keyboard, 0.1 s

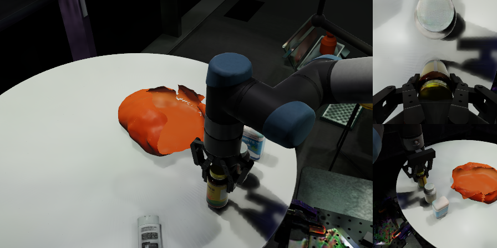R 71 662 568, -1 100 0, 85 1 -53, 47. Camera 736, 0 66 75, 100 0 0

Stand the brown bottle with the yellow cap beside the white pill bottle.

> f1 x40
